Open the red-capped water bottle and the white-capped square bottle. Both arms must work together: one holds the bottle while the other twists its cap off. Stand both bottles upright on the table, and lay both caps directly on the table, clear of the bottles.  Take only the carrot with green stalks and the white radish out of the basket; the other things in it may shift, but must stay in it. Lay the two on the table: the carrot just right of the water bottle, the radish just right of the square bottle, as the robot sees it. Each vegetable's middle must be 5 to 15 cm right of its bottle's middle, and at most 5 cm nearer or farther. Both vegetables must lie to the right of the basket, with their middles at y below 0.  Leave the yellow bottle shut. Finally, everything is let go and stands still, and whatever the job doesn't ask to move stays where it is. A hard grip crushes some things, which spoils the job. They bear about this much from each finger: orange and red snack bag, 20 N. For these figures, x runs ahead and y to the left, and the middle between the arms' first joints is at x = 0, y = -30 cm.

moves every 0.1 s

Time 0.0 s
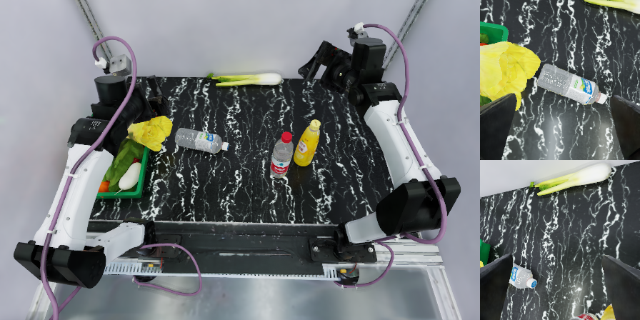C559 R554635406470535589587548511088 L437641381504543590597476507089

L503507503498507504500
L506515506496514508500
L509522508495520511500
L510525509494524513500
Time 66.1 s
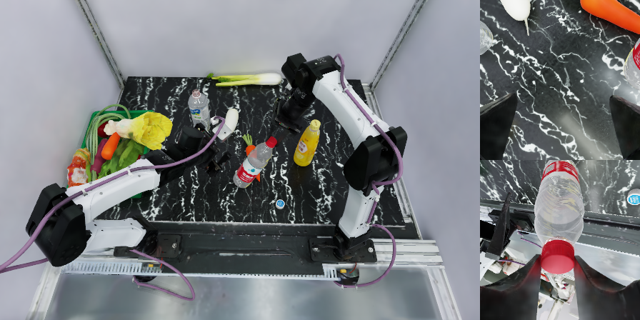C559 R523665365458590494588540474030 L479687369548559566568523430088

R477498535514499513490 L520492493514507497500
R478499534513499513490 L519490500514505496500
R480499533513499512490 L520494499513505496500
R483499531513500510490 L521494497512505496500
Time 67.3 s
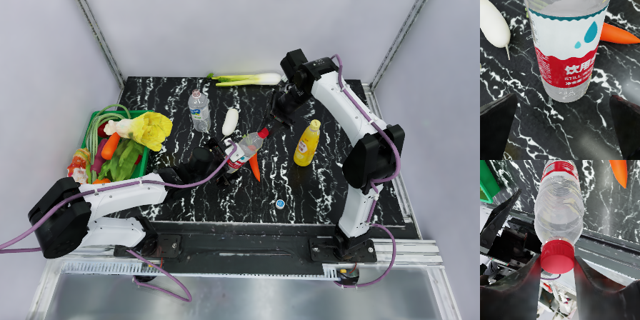C559 R517665374447585505583553480030 L489692363557548567558535426088

R501499500 L507491502505501496500
L507491502504501497500
L507492501504501497500
L506493501503501497500
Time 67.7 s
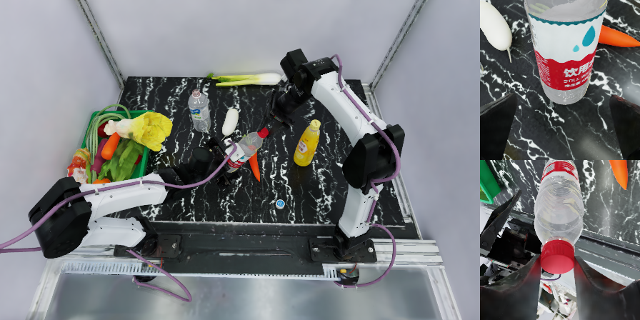C559 R517665374447585505583553480030 L489691363557546568558536427088

L506493501503500497500
L503496501
L501498500
hold
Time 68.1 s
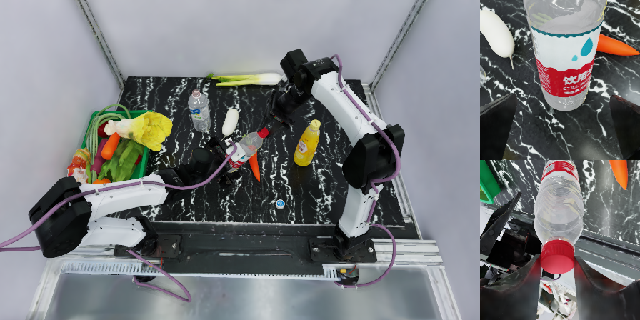C559 R517665374447585505583553480030 L491689363559543569558536427088

hold
hold
hold
hold
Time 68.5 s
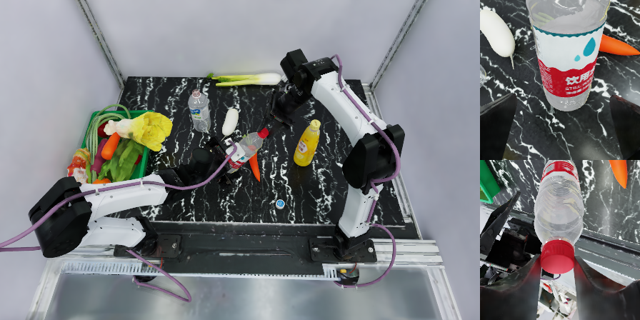C559 R517665374447585504583553480030 L491689364558543569559536428088

hold
hold
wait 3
L508506506
L516512512
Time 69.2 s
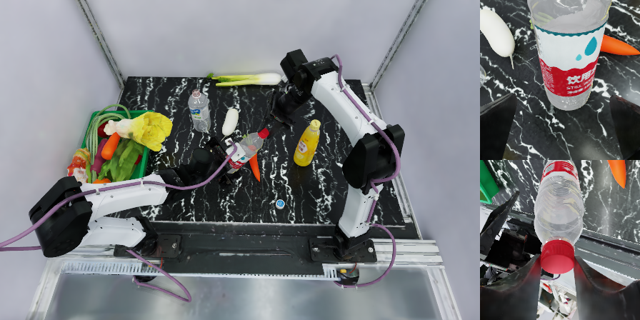C559 R518665374448585504583552480030 L491689364558543569559536428088

L522515518
L526511522
L529497527504500495500
L532488532506500493500
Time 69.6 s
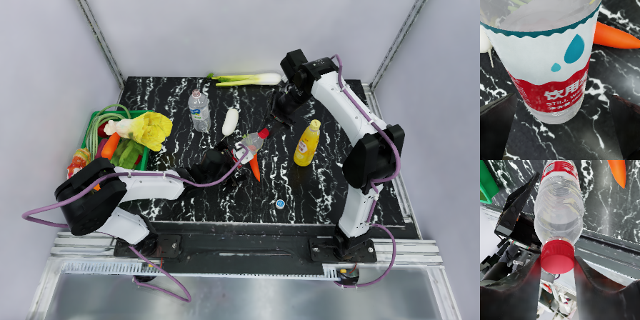C559 R518665374448585504583552480030 L495701367555551566556536426088

L529484529506500492500
L524484524505501493500
L516484518504501494500
L513483515504501495500
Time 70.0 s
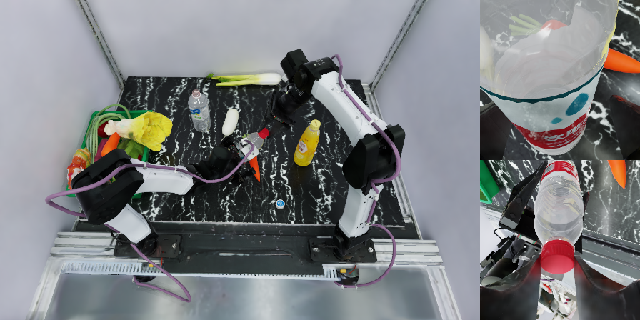C559 R518665374447585505583552480030 L499702371556548568557537427088

L511483512504501495500
L510485510503501496500
L510486510503501496500
L509486509503501496500
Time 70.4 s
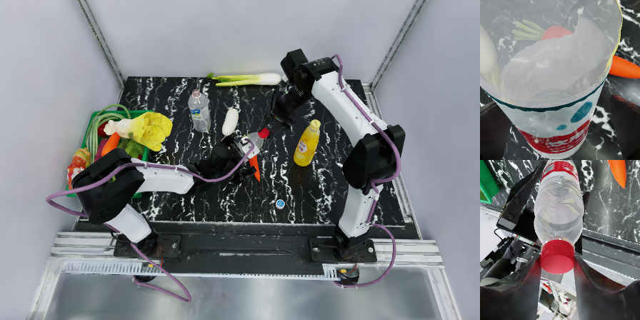C559 R518665374447585505583552480030 L500700372557546568558537427088

L508488508502501496460
L505492505501501498460
L503497502500501499460
R498500501 L503499500500501500460
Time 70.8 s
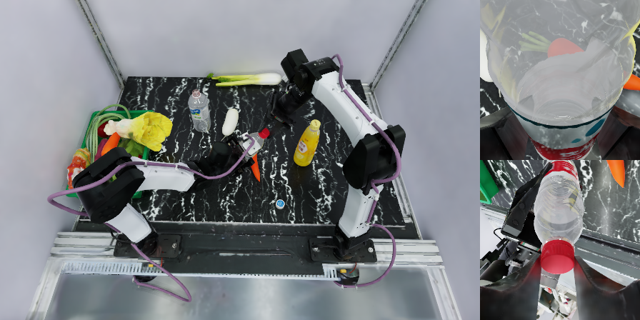C559 R518665373448585505583552480030 L502698374558544569559536428054

R498500501 L502499499500501500460
R498500501 L502499499500501500460
R498500500496496502490
R498500500491494503490
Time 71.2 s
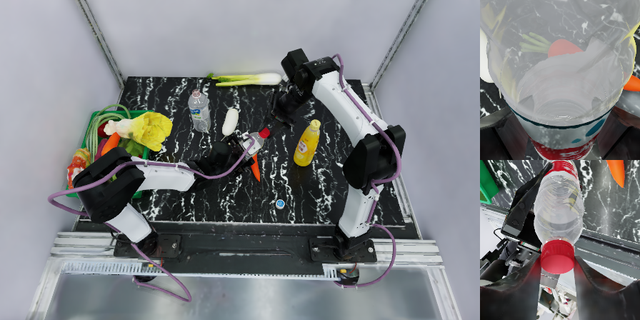C559 R518664374448585505583552480030 L502697375558543569559536428054

R497500500504474502490
R496506498517455502490 L498505497
R496508494529438503490 L497508495
R497508494538429503490 L498508494
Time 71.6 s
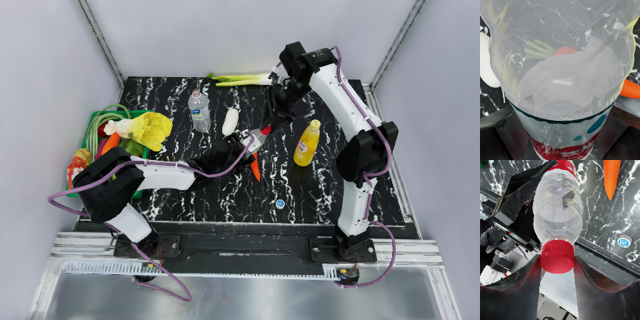C559 R519662375447585501583552519030 L503696376559541570560536428054

R497509494541425502490 L497508495
R497510496543424502490 L496509495498500503490
R497510497543424502490 L496509495498500503490
R498508498545423502490 L496507496
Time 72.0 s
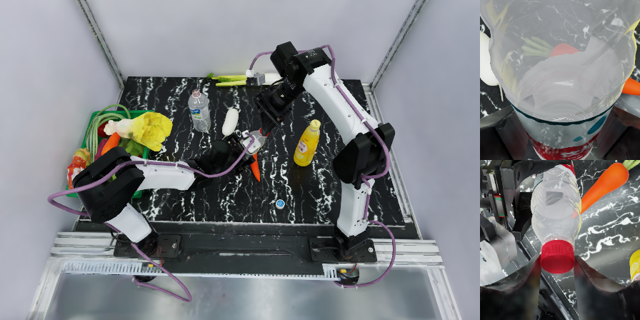C559 R518664374446584498546531583030 L502697375558543569559536428054

R498506499547423503490 L498504497
R499504500548423504490 L499502498
R497503502549423504490
R496503504550423505490 L499498502
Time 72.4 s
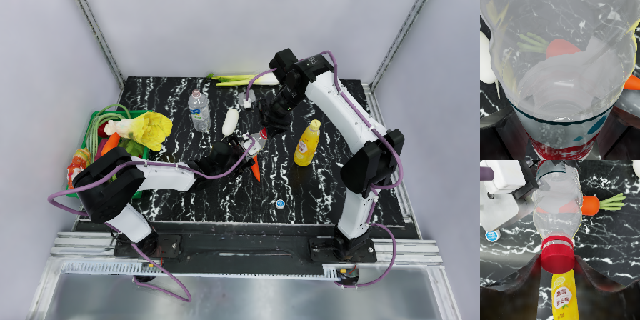C559 R519664372446584496478491597030 L502698374558545568558536427054

R497499505537443504490 L499498502
R500494507524463502490 L499499502
R501492507512480501490 L499498502
R504493504505489500490 L499498502
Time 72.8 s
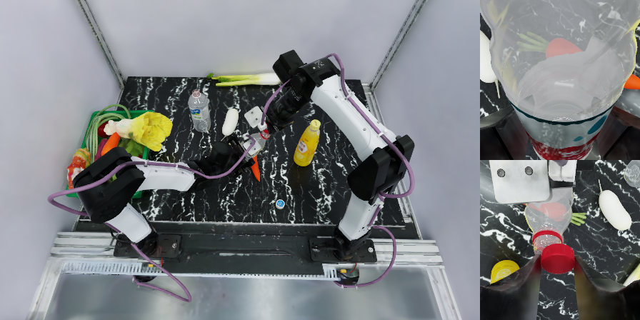C559 R519660374445583499446465576030 L502698374558545568557536427054

R507495501501494499490 L499498502
R508500498497497498490 L499498502
R507502497495497498490 L499498502
R507502497495498498490 L500498502
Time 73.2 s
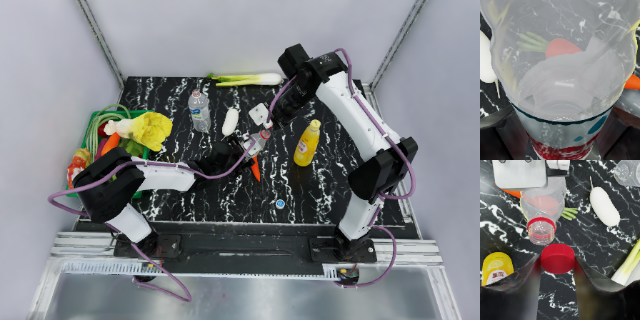C559 R521656375444583500444462574030 L502698374558545568557536427054

R507503497495498498490 L500498501
R504509497493499498490 L500498501
R502511497493499498490 L500498501
R500512498493499498490
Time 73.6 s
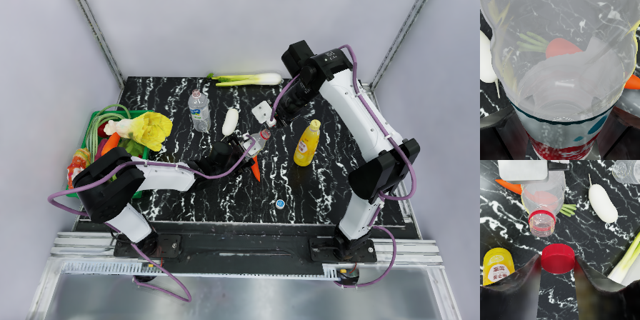C559 R522654375444583501444461573030 L502698374558545568557536427053

R500513498493499498490 L501498500
R500514499494499498490 L501498500
R500514499494499499490
R499512499494499499490
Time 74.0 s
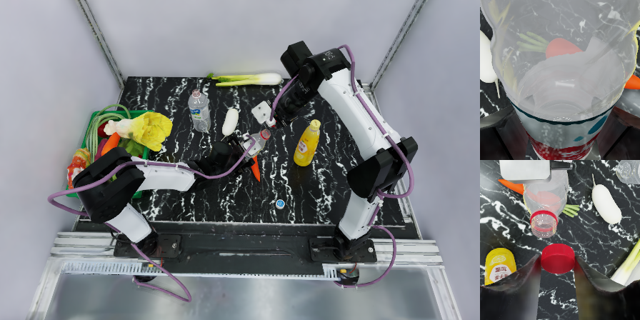C559 R522655375446584499443464574030 L502698374558545568557536427053

R499509498495499500490
R499505497497499500490
R499500497
R499498498
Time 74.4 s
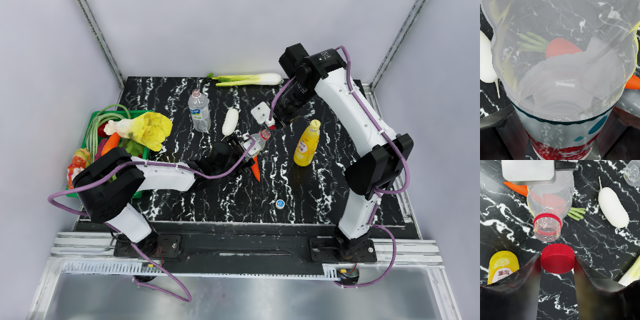C559 R522657375446584496442467575030 L502698374558545568557536427053

R500498498
R500499499
hold
hold
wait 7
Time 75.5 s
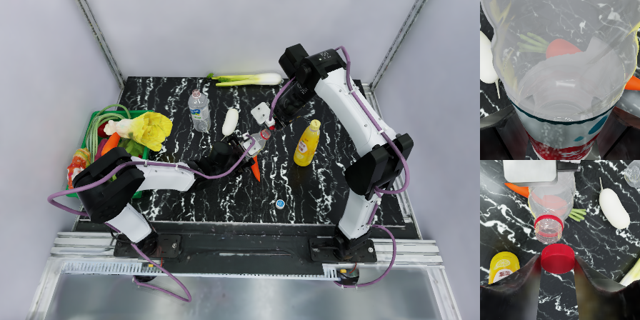C559 R522658374446584495442467575030 L502698374558544568558536427053

R500498499
R500498500
hold
hold
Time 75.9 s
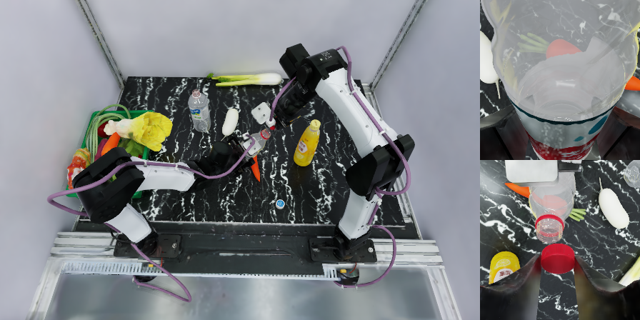C559 R522657374446584495442467575030 L502698374558544568558536427053

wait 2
R510511495500500496490 L493497506500502495490
R519521490500500493490 L487494512500505491490
R528530486501500490490 L480491517499507487490
R524521493504500491490 L487491513500507489490
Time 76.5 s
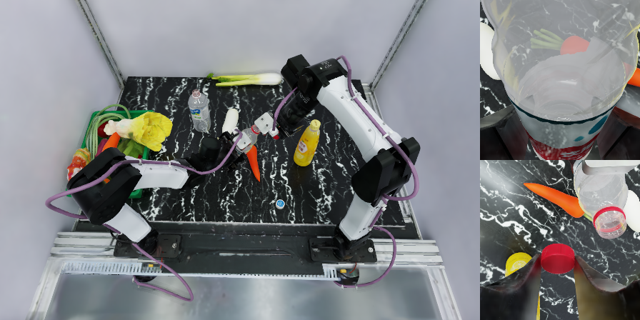C559 R527664368450586491440473576030 L496697379561541568561531427053

R524523498506501490490 L500491508501511489490
R523528500506501489490 L508492506501513488490
R527538496505501487490 L510494508500514486490
R522529499504500489490 L505500508499511490490
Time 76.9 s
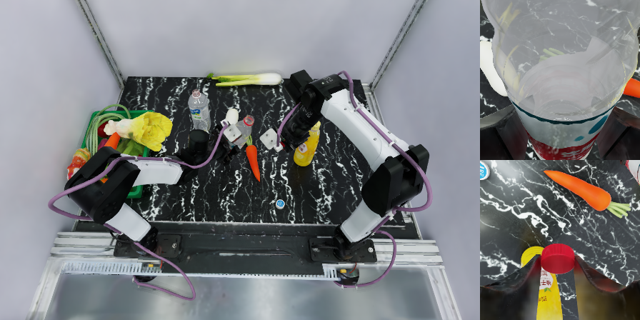C559 R533672364458590492438477575030 L495692383571531564559525423053

R521528500505500489490 L507505505498511490490
R520529501506500489490 L511503502498513490490
R525538495505500487490 L511502504498515488490
R520529498505500489490 L508503504498512491490
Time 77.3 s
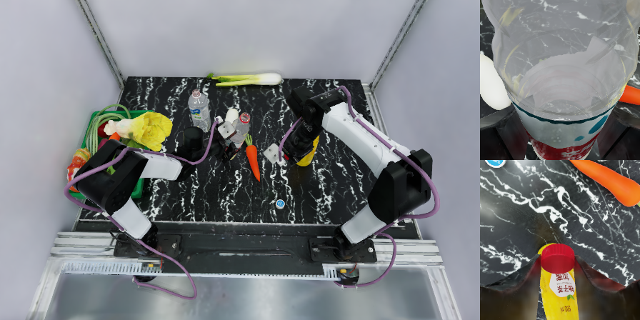C559 R539682360466594493437482575030 L496693385579525556554518417053

R519528500505500488490 L507502504498512490490
R519529500506499488490 L508498502499514489490
R523537494505499486490 L507498504499515488490
R520529496504499488490 L505499504499512490490
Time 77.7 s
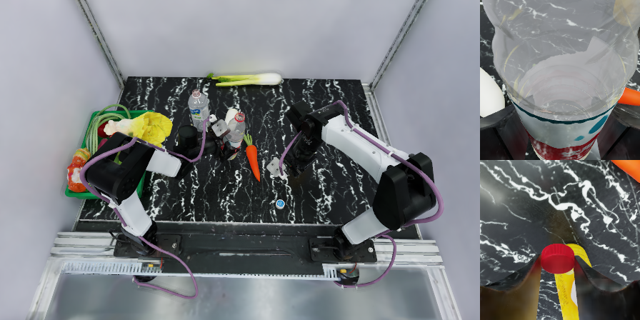C559 R544692357475597494435488575030 L496694386586518548547510413053

R519528498505500488490 L504499503499513490490
R520529499506500488490 L504498501500515490490
R524538494505500486490 L500501502499517489490
R520529496504500488490 L499502502499513492490
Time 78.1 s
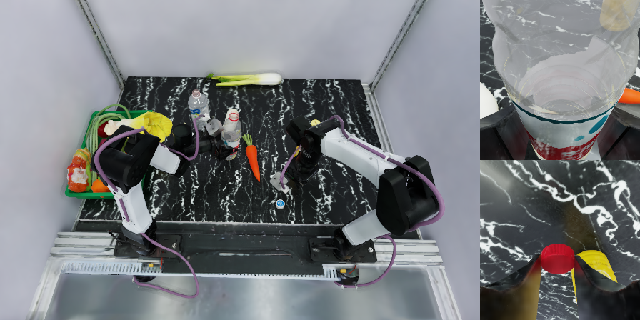C559 R550701353484599495433493574030 L495695387591511539539504408053

R517528500505500488490 L500504499499514492490
R515526502505501489490 L501503496500515493490
R516530500504501488490 L500506497499515493490
R516528499503501488490 L498508498498513494490
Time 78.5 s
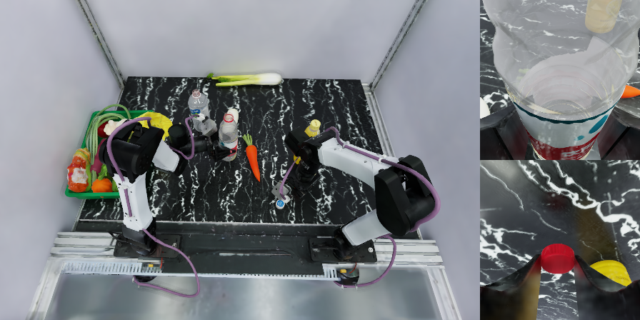C559 R553708351491599496432496573030 L494696386595505530530501405053

R513524502503501489490 L498507499499511495490
R511522502502501491490 L501508499499509497490
R509520503502501492490 L502510500499507498490
R508517502501501493490 L502512501499504499490
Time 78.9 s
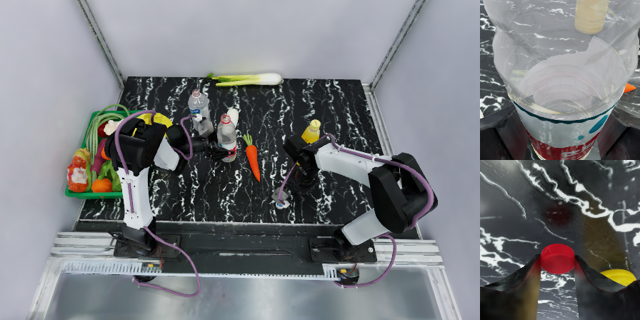C559 R555714351495600498432498573030 L493697385597501522522500403053

R507516502501501494490 L501514502499503500490
R507515501500501494490 L500515503
R507513501500501494490 L500513504
R507513501500501494490 L500513504
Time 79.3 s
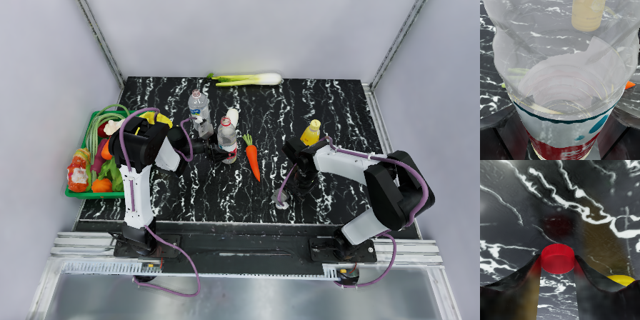C559 R554717351495600500432497573030 L493699384598500520520500402053

R507513500500501494490 L500514505
R508512499499501494490 L500513505
R508510499499501494490 L500512505
R507508499499501494490 L500510505
